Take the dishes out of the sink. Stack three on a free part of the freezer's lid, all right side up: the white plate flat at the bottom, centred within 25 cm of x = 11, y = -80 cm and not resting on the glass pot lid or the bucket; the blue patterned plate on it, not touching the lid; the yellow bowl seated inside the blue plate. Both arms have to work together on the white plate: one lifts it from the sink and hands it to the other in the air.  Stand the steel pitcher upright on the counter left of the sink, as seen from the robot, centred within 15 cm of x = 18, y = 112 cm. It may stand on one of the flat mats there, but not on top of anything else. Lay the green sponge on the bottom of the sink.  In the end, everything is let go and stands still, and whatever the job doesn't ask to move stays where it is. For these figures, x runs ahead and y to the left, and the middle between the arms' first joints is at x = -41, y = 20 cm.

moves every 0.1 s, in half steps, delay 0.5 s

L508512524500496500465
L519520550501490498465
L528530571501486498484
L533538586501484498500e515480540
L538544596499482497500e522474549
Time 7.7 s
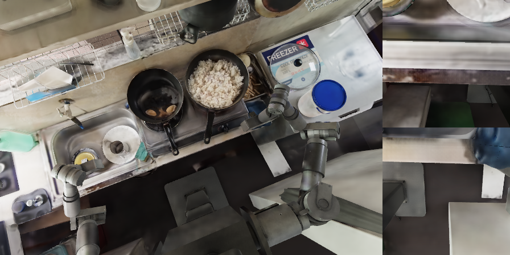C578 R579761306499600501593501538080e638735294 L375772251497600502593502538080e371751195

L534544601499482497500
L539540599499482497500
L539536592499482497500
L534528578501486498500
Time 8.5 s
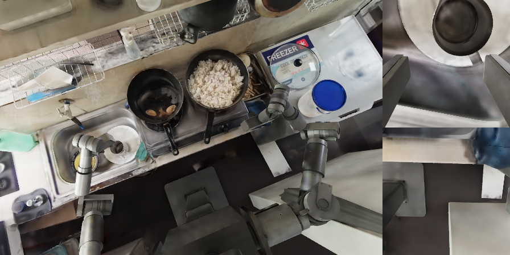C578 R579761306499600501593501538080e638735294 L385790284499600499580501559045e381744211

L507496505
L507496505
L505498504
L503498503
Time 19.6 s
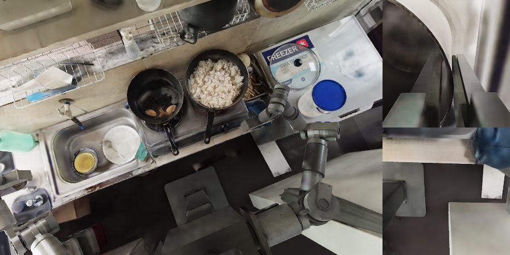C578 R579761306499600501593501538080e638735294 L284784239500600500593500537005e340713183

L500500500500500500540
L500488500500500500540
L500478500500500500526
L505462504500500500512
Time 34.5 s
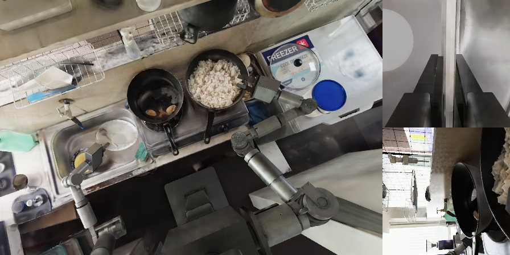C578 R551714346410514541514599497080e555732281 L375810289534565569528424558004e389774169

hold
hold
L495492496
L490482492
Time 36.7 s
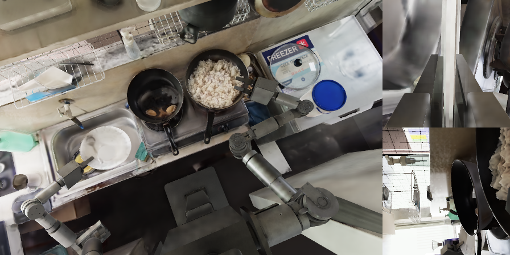C578 R550717346410513541512599494080e554731280 L378759265557546568529411536004e375767162

L592420561513502490497e559500581
L596432567509502493497e564496585
L604440568509502493497
L607454567507502494497
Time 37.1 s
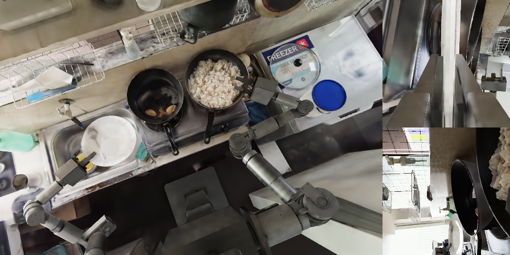C578 R550717346410513541512599494080e554731280 L391737272562526574516403520004e383769170

L614468561505502498497
L621478558
L627488555
L628492556
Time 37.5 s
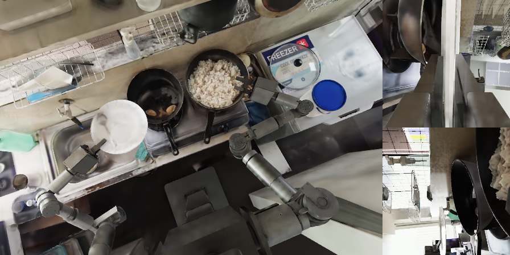C578 R550717346410513541512599494080e554731280 L410723286563517576511401513004e395769185

L629496554e549496519
L629496554e533496515
L630502552
L633498556
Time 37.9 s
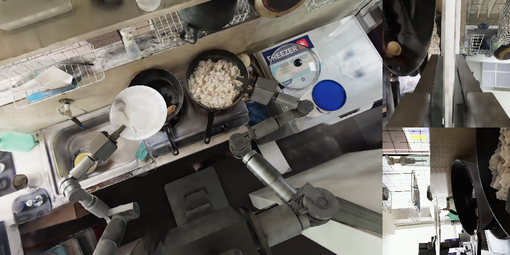C578 R550717346410513541512599494080e554731280 L434719300563515576511401511004e409768196

L631496555e547480529
L630496552e530478529
L622500551
L618498550
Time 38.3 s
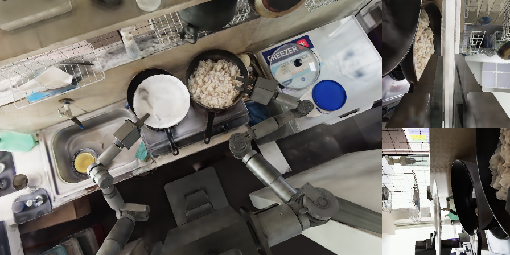C578 R550717346410513541512599494080e554731280 L460719312563515576511401511004e421766201

L598496540e490470537
L578498532e480470535
L538502519
L512502502
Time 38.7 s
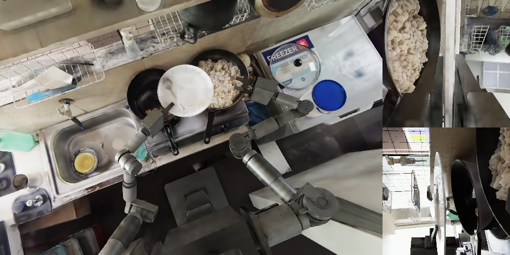C578 R550717346410513541512599494080e554731280 L486719325564515576510401511004e430762208

L500498500
hold
hold
hold
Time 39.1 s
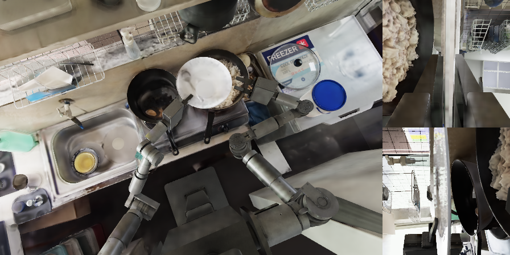C578 R550717346410513541512599494080e554731280 L503718332564515575509401511004e431757214

hold
R500500500500500500460 L518496509
R500500500500500500460 L534494517
R500500500500500500476e516528493 L549490523e486468531
R500500500500500500492e521536491 L558488527e480456541
R501508498 L551490524
L541494520
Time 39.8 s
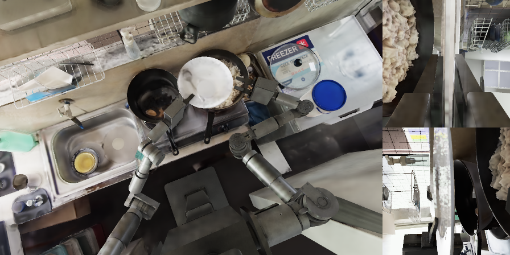C578 R550717346410513541512599494060e554732280 L503719333564515576510401511004e431755216

Re517526494 L522492511e488476519
Re517528494 L506496502e488490508
R501504498
hold
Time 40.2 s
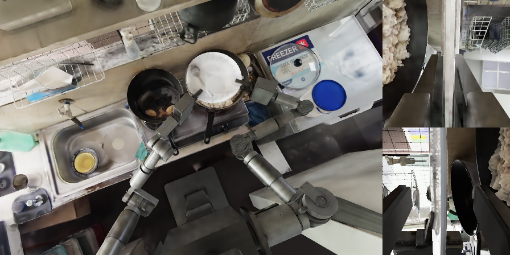C578 R550717346410514541513599494038e556735279 L514717338564515576510401511004e430749221

hold
hold
hold
hold
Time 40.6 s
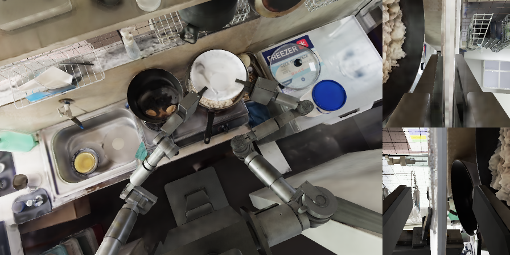C578 R550717346410514541512599494038e557737278 L517715339564515575510401511004e429745224

R500500500500500500463
R500500500500500500463
R500500500500500500484
hold
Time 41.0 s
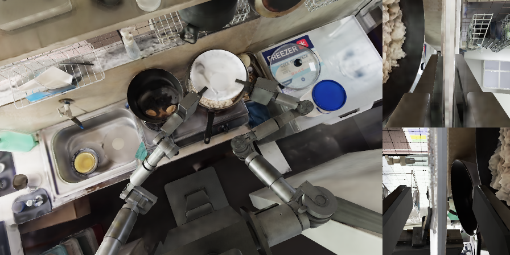C578 R550717346410514541512599495038e557738278 L517715339564515575510401511004e429745224

hold
hold
hold
hold
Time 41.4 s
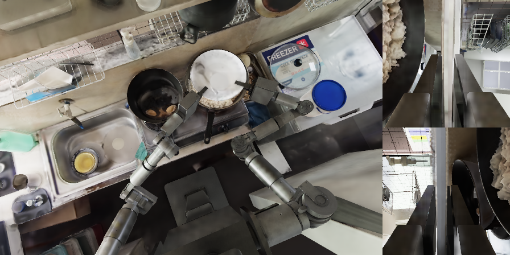C578 R550717346410513541512599494004e557738278 L517716339564515575509401511004e429745224

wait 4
L500500500501500498540
L500500500501500498540
R513498501499502504497e523528496 L488498487498500499540e459494506
R525496501500504504497e534536496 L478496472498500499537e444500502
R559502503501512503497 L455498455501502503523
R586494505502520505497 L437498441500502504500
R613488507503524508497e559528514 L410506433500506511500
R630486507505528510497e573532515 L391510428499512515500
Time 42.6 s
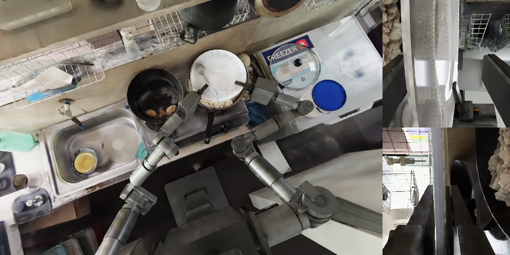C578 R551716346410512541511599495004e559739278 L517714338564514575508401511056e426746223

R637490506505530508497 L371520433498514523500
R635488505505530508497 L363524438500516528500e350462461
R637484501505532508497 L357524443499514530500e364456452
R636480497504534506497e569518510 L360524440498514527500
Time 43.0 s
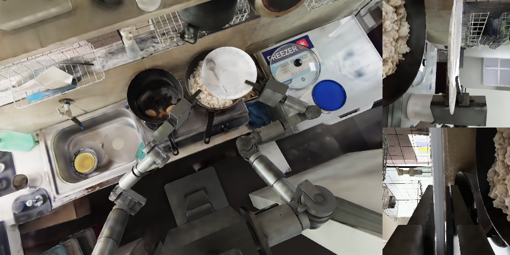C578 R567714347415507552506600497004e568744280 L505713326566516573512401510080e408746220

R637478495504536506497e569520503 L360530440499518532500
R634482492505536504497 L358538441497520535500
R635482490505536504497 L366548442498522540500e413434443
R635482490505536504497 L379556442497524542500e439448453
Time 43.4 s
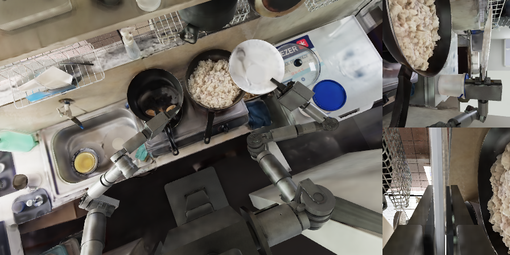C578 R596711348428499570500600501004e582748283 L479718311571530563532406509080e379738213

R634484487505538504497 L392562441496526544500
R634488485505540504497 L396568443496528548500
R633492483504542501497 L411578446496530548500
R631494482502542501497 L426586452497528546500
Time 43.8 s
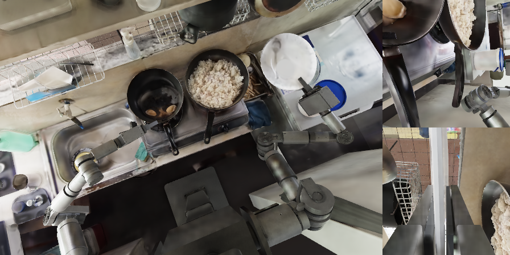C578 R624707346449494586497600506004e594750285 L451727296570550550557418502080e355724202

R633500483499544502497 L457598462497526542500e511516511
R632506485499546502497e518508492 L481604471496526539500e529542524
R628516485497544501497e508510490 L503612475494526536500
R623528487493544502497 L512612479495526535500
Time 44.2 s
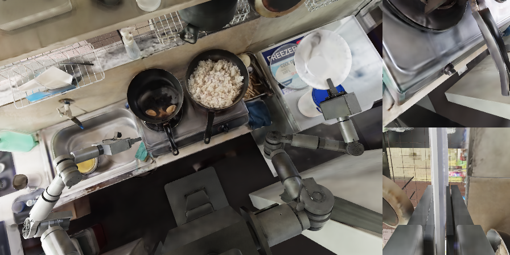C578 R653704344478490597498599510004e603750287 L430742283558575533581443486080e347716196

R616542493487542506497 L512594481496522528500e550566526
R609552501484538509497 L510574485498516523500e553576518
R592570512477532510497 L519540490497508507500
R572586524469524514497 L513512494
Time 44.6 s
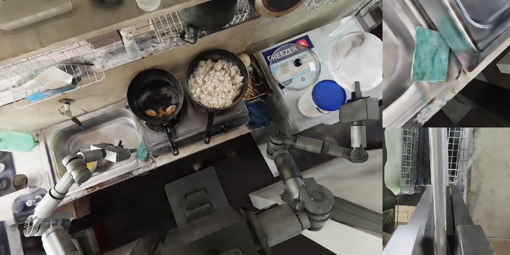C578 R683706340512491599501600509004e607750286 L423764276536591521591471470080e350719198

R551590535463514518497 Le522538498
R535592543462508522497 Le527546496
R522578547465502519497 L511504500
R510566551468498517497e529480513
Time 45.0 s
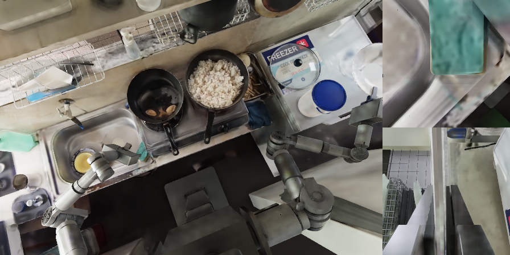C578 R708719340542506591497600495003e608749287 L424780273522596515590486459080e358729202

R506548545477500515497 L496500500
R503532537484498509497 Le525536497
R498514521492498505497 Le522532498
R500498506 L507502498
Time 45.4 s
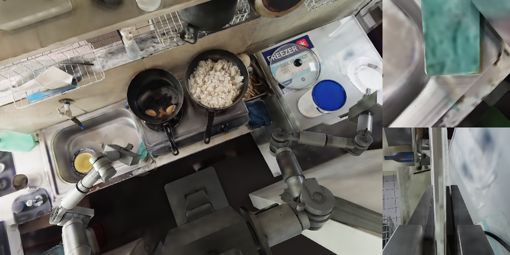C578 R716740348544538581483592466003e610746290 L425780273522596515590486459080e361734202

hold
hold
hold
hold
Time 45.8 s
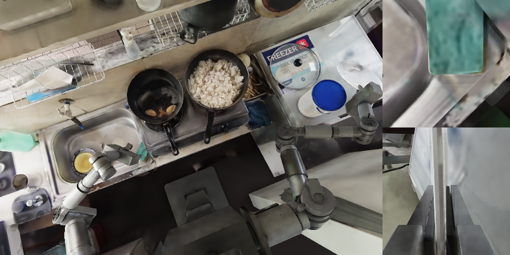C578 R716748355540552575476585453003e614743292 L424780273522596515590486460080e363736202

hold
hold
hold
hold
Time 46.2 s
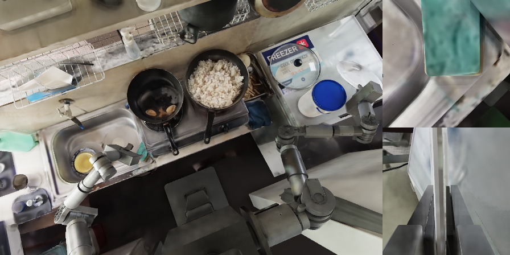C578 R716748356540552575476585453003e614742292 L424780273522596515590486460080e364737202

R500506500 L502516494494500498500
R500512500 L504530489488502498500
R500516500 L506542485485502499500
R500520500 L508550484486500497500e525532497
R500524500e497520486 L511548489493500497500e529540492
R498526499e497520486 L514546497496500499500
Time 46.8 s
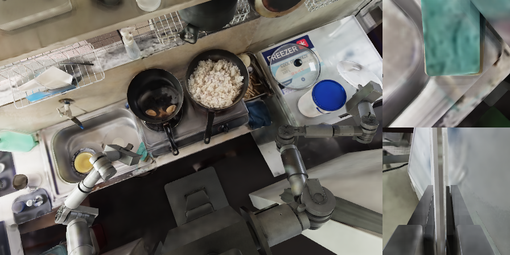C578 R716748356540552575476585454003e614742292 L424781272522596514590485460080e365738202

R499522497 L511544498
R501518498 L511542498
R501510498 L509534499
R498504499 L507528498e523528492
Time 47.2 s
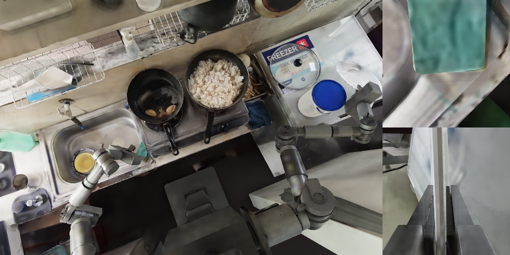C578 R717751356540552576476586454003e613744291 L426791269524597505590480460080e368742202

L504516500e519522495
L507506498
hold
hold
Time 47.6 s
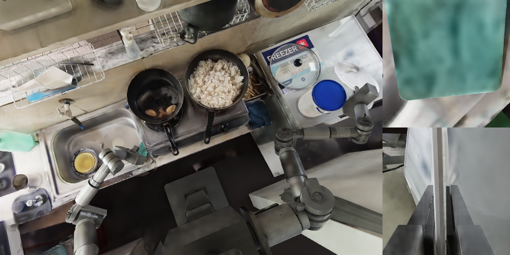C578 R717754355540552575475585454003e613746290 L428799270524597504590479460080e371747200

hold
R499508497497500501540 L500500500500500500478
R500514496497500503540 L500500500500500500478
R498522495494500504530 L500500500500500500492
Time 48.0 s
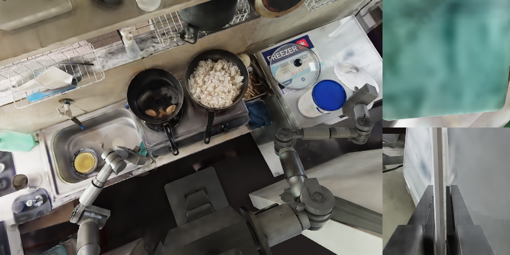C578 R717755355540552575475585454003e613746289 L428801270524597504589479460080e373749200

R496526494492500505508 L500500500500500500494
R494530489490500505500 L492498499500500500494
R493532484489500506500 L486498497500500500494e503508493
R490534481489500506500 L466498493500500500504e491506484
R489534479487500506500 L448500491
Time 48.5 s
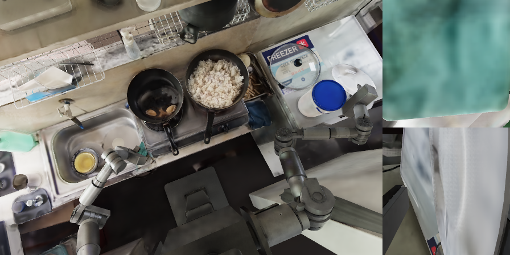C578 R716757355540554574475584452048e613746289 L428801270524597504589479460064e373750200

R487532478490500505500 L431494501500496504500
R489526479495502502500 L425486512501494509500
R487522478 L415478531501492513500
R487516478 L408472544502490518500
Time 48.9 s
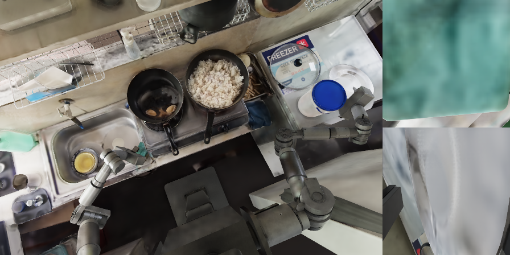C578 R715764352537562569471578445050e613747289 L426801269525597504589479460064e372749198

R486504475 L411482558502490518500
R487496473 L418498569502490516500
R488476476 L430518571503492514500
R489458479 L441534569501494513500
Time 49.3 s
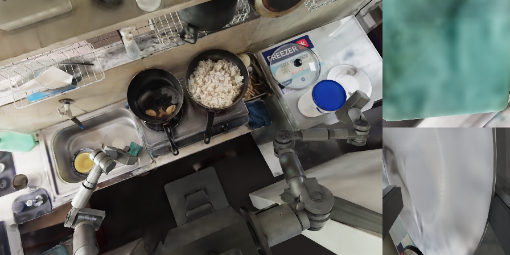C578 R712769347536566566469575442050e612749287 L410798271519598505592484463064e367746198

R494436487 L458568552499496508500
R500420496503500497500 L475596537
R504422500506500496500 L486606518
R506434502 L495608509
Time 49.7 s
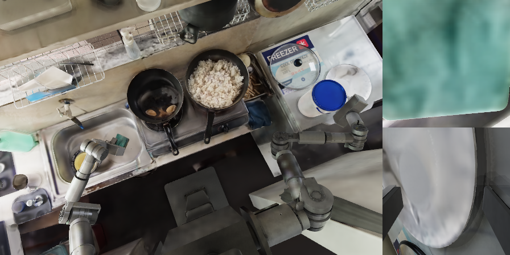C578 R709768342535567566468574441050e611750287 L391798285506600508595496469064e367739204

R504464501 L499596502
R502488501 L503584497
L502560494
Re505510491 L504538495
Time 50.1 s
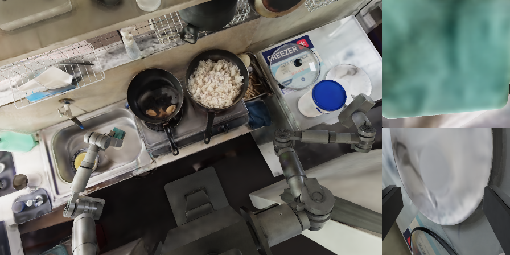C578 R708754340536565567470576442050e613746289 L384816294502600508596500471064e372739209

Re507510492 L503518499
L500504500
hold
Le504508495
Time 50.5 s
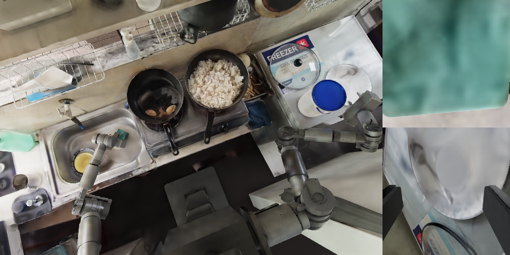C578 R708749340536565567470576443050e615744291 L384834294502600507596500471064e378743210

Le504508495
L504502500
hold
hold
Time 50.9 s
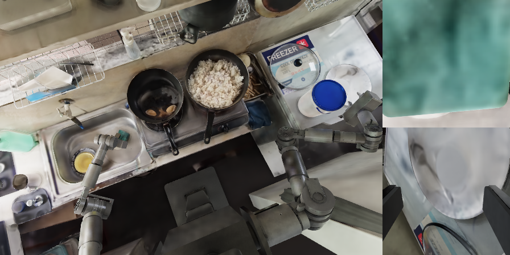C578 R708749340537565567470576443050e615745290 L384836294502600507596500471064e379744210

hold
L500496500502500501516
L500490500502500501516
L501468498500500500505
